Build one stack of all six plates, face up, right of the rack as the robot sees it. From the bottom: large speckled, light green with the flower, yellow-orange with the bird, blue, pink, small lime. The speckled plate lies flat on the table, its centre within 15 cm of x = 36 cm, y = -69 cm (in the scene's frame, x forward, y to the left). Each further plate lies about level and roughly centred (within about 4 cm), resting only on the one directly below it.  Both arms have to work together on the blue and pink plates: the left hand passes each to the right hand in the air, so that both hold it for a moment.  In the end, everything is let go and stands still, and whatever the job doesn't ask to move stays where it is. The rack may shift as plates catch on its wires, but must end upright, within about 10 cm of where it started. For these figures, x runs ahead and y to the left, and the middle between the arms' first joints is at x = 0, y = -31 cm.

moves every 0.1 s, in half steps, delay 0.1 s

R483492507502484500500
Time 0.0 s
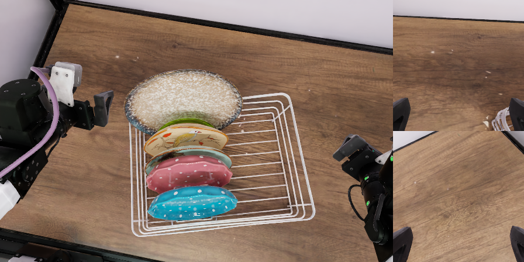C572 R597654292532564570582518445088 L444643322528555579596489474088

R464484517506468499500
R436472528509444496490
R415458538515426493490
R403444546521412492487
R395430551525406491494
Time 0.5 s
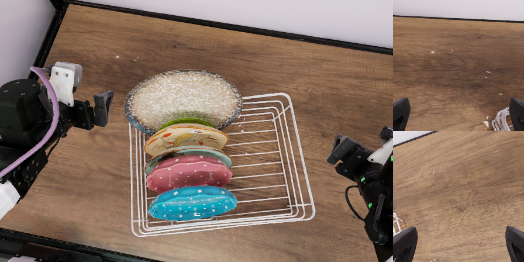C572 R589654294515565575592519465078 L444643322528555579596489474088

R392420554529402491490
R391412560531400490494
R390420556531400490490
R387428551529400493494
R385432541525398493490
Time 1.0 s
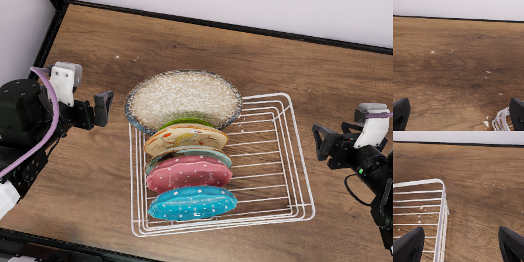C572 R572645303474556579596519519065 L444644322528555579596489474088

R384434535523398494493
R379436530523396494490
R376440522522396496493
R379446516520396496490
R382450509518396497493
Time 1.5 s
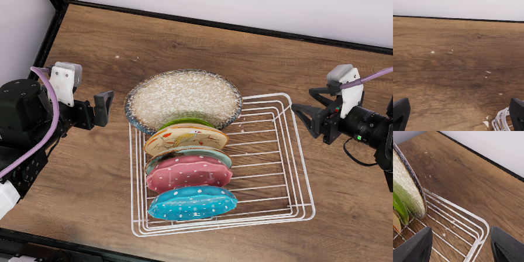C572 R554634314436549560572509569051 L444644322528555579596489474088

R394456499514406499492
R404464487510414500495
R424474473505432503495
R441478466501446504500
R462486458495464505500
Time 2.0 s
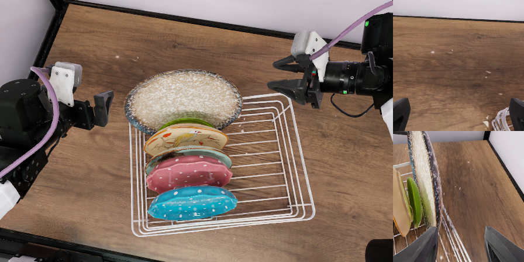C572 R538628322417548528530497595041 L444644322528555579596489474088

R477486461493476507500
R483488464493486507500
R485486474496490509500
R486486480497492509500
R487484484497492509500
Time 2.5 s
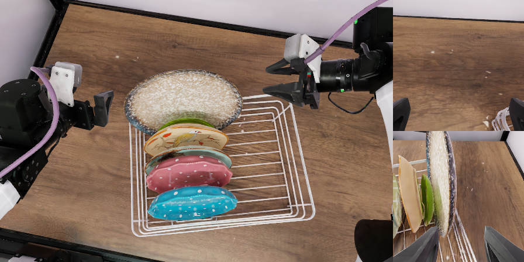C572 R536628319415549519521498598040 L444644322528555579596489474088

R487486486497494509500
R490488492499496506500
R493496497
hold
hold
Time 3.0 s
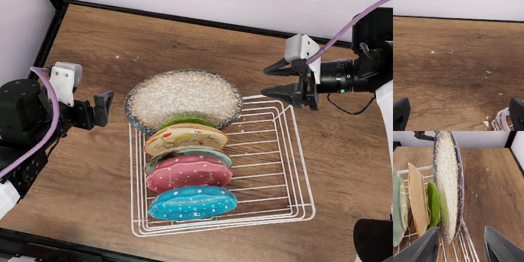C572 R534626317412546516518499598040 L444644322528555579596489474088

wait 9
R469514508498498498500 L494500501
R437526513496494499500 L488500502
R412540520496490499500 L478500504
R403548524494490499500 L469500506
R413548526496494499500 L463500507
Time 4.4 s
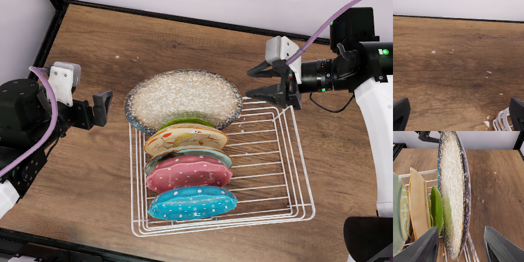C572 R524629317411545510512502599040 L442644323527555579596489475088

R426542528498496498500 L465500506
R438534525 L472498505
R443532524502500498500 L476498504500506500500
R457526522501500496500 L483498505500506500500
R469524518 L487496504502506500500
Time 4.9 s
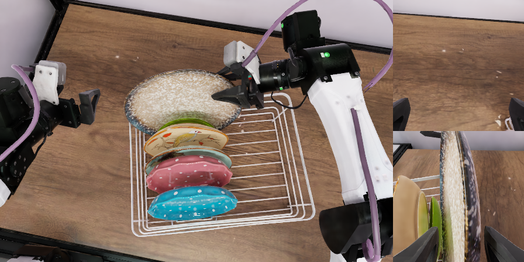C572 R509637319411545503506505600040 L435644323526556579596488477088

R485518517 L493494505502506502500
R496510513 L497490505502506502500
R502502512 L499492504502506502500
R502502510 L499490504
R502502510 L499490506
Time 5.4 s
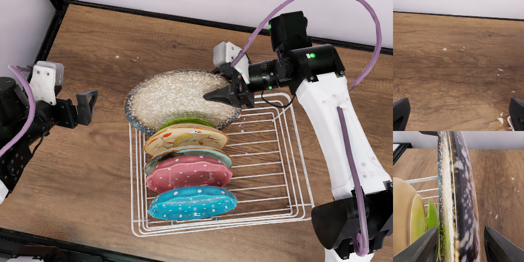C572 R506639320411545502505507600040 L434645323527556578596488475088

R504502509 L499490506
R503502508 L499488506
R501502506 L499486506
R500500502 L499484506
L501488504
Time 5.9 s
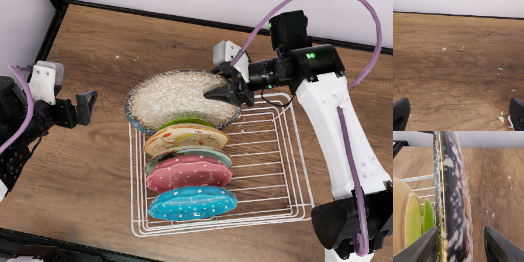C572 R506639322411546504507505600040 L434645323528556578596488474088

L500496502
hold
hold
hold
hold
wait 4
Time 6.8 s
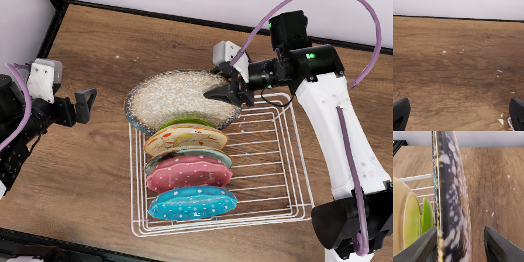C572 R506640322412547504507505600040 L434643324528555578596489473088

hold
R500496498
R500496498500500502460
R500496498500500502460
R500494500500500502476
R502496500502498502485
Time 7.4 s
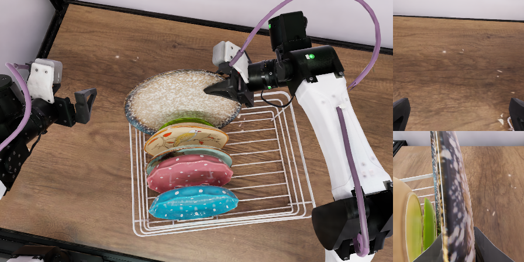C572 R506640322412547504508506599016 L434643324528555578596489473088

R502496500502498502485
R500496500502498502485
R502484487511498504490
R506474475520496509490
R506456464529496513490
R505440460533496516490
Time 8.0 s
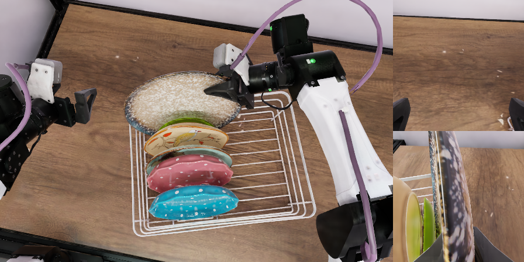C572 R506640320411546506508501600015 L434643324528555578596489473088

R504420467529496517490
R503402471528496519490
R505378483522496522490
R506356487521496525490
R507334503515496530490
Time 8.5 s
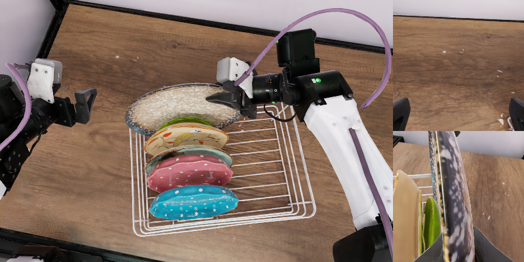C572 R507639316411544510508492599015 L434643324528555578596489473088

R509312515510496535490
R513302526508494543490
R516318532505490548490
R522354522504490546490
R529376513505492542490
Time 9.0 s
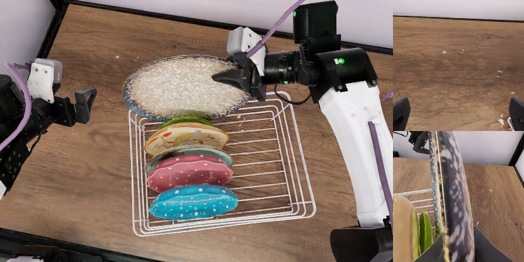C572 R510624323410540515514496599015 L434643324528555578596489473088

R522388496511490537490
R510386488518486533490
R497388482522482533490
R490388479524480532490
R488388480524480532490
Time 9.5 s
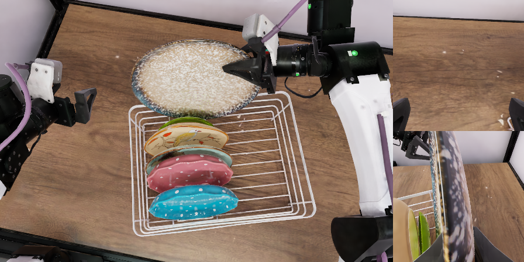C572 R515624326409538517520503598015 L434643324528555578596489473088

R488386480524480532490
R488390480524480530490
R488396478524478530490
R488416476519478527490
R487446474512480522490
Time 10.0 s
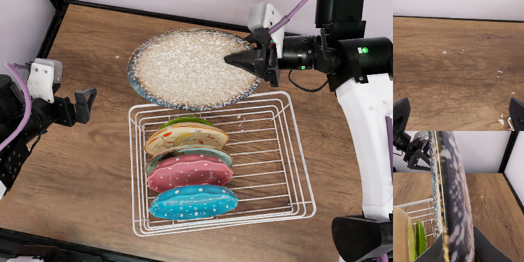C572 R515613327407531519518496598015 L434643324528555579596489473088

R488470476505484517490
R490482479502488512490
R493490481499490508490
R495492483499494504490
R498492486
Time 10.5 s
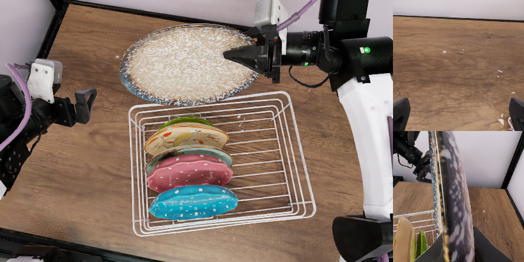C572 R514611326404524514513495599015 L434644324528555578596489473088

R498494488
R498492490
R498488490
R498488490
R499490492
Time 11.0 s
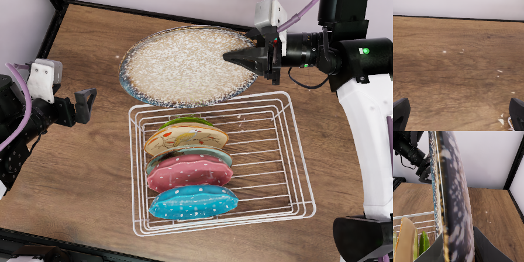C572 R514611325404523513512496599015 L434644324528555578596489473088

R499496496
hold
R498508502
R499510504
R501510504
R501508504
R501508504
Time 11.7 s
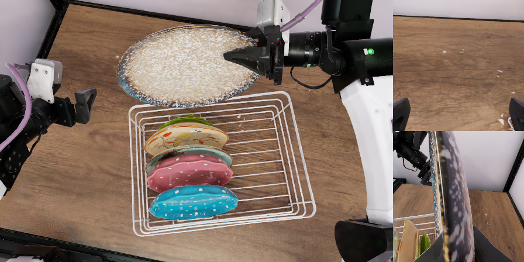C572 R514609324403523513512494599015 L434644324528555578596489473088

R499508504
R501506504
R501506506
R530504509494512499490
R559502514487522498490
R591506510475536507490
R621500505468548516490
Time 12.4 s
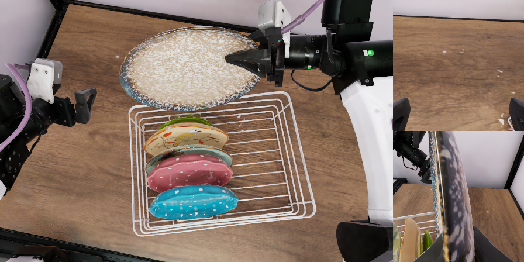C572 R516612324404524514514500599015 L434644324528555578596489473088

R625490492468556524490
R614474488471558532490
R598470489476556535490
R590474494476556539490
R591484500473558539490
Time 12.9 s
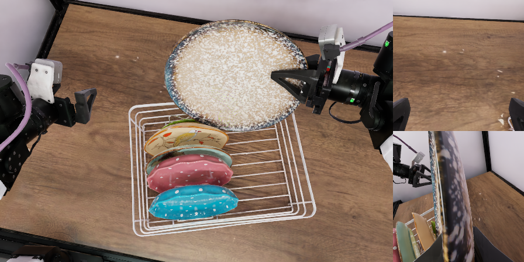C572 R539616317409515538541531586015 L434644324528555578596489473088

R598494501467562541490
R608498503465566541490
R616500503465570541490
R623504506466574539490
R630510509466578539490
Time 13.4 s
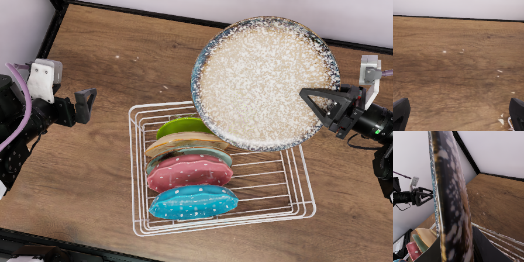C572 R552620310416509554548559565015 L434644324528555578596489473088

R638518510466582537490
R646524510466584537490
R654530507464586537490
R658534506464586535490
R657538502464586535490
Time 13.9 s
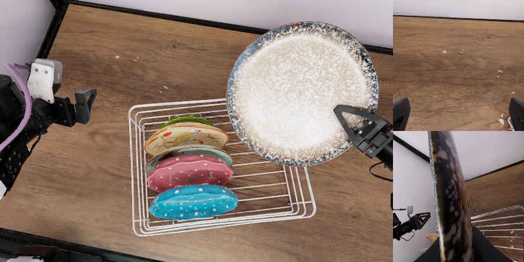C572 R570626304433510573546583531015 L434644324528555578596489473088

R658542498462586535490
R657560492460584536490
R656574488458582536490
R652600487457580534490
R644618486459576530490
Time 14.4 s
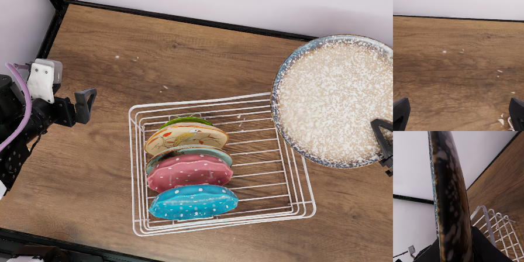C572 R591634299457519588531595494015 L434644324528555578596489473088

R624638490464568525490
R609654495469560520490
R591654500476552512490
R580636504484544503490
R573588509495538493490
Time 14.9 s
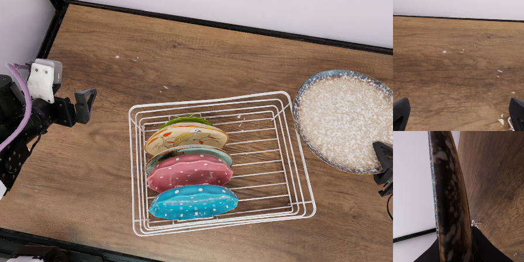C572 R603659294473536589505593464015 L434644324528555578596489473088

R568550514505532483490
R557526514508524476490
R549514512508520478490
R545506512509520480490
R545500512510520478490
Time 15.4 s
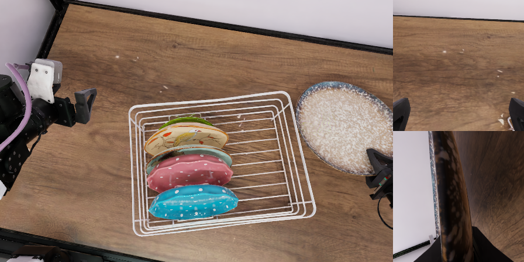C572 R606669293478540589499591459015 L434644324528555578596489473088

R545502512510520478490
R545504510509520480490
R543504511507518482490
R541496511507516482490
R537482512509514484490
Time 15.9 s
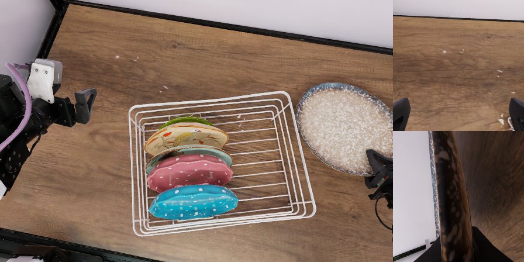C572 R608672293481541589500591458015 L434644324528555578596489473088

R531474513511510484490
R523472512514506485490
R514474512512502488490
R508478509509500492490
R503486506505500495490
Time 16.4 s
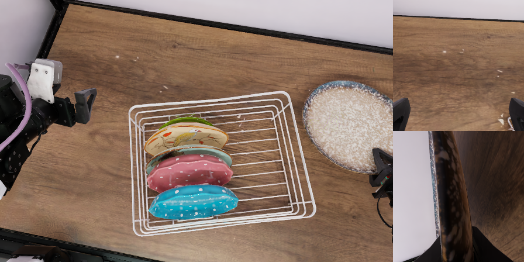C572 R612671294488539591503592461015 L434644324528555578596489473088

R501490504
R501490504
R501490504
R501490504
R501490504
R501490504
R501492504
R501490504
R502490502
R502490502
R503516504
R503540506
R503556504
R502574500
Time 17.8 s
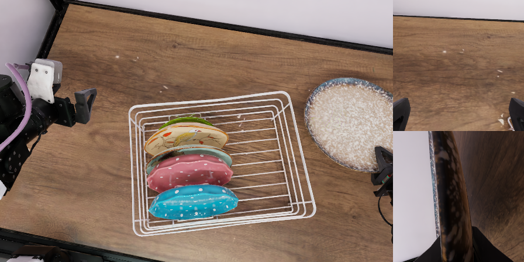C572 R613670296490537592505593463015 L434644324528555578596489473088

R495572493
R495558495
R497534496
R498520500
R497520496493498497514
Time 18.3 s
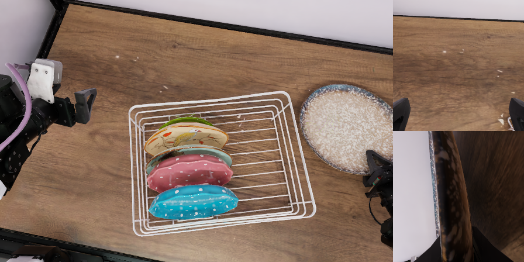C572 R613679296490538592505593463015 L434644324528555578596489473088

R497528494486498499508
R499544482471500499516
R498568468458502502506
R496578464454502504506
R493588461455504508500
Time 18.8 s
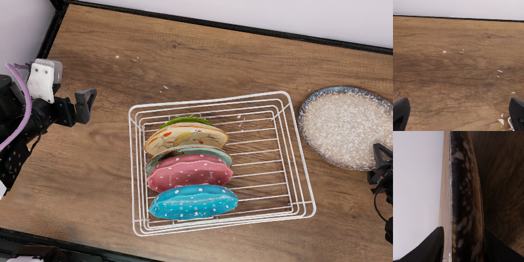C572 R614674297489536593511593465031 L434644324528555578596489473088

R491590461459506509500
R491584463463506511500
R492578467465506508500
R492574467467506510500
R490566469472506511500
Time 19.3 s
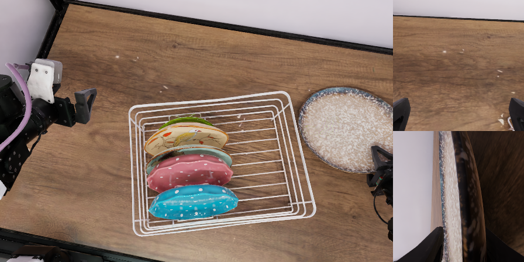C572 R615677296490542590512591459031 L434644324528555578596489473088

R489558474476504512500
R486548478480502514500
R482542481482500515500
R483534483487500517500
R486524488490500514500
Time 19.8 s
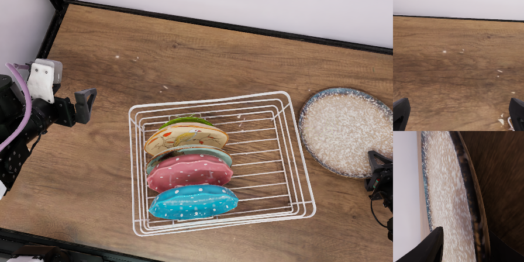C572 R615683293493549587511587451031 L434644324528555578596489473088

R489512494496500509500
R489506496497498507500
R493504497499500506500
R493502497
R494500499
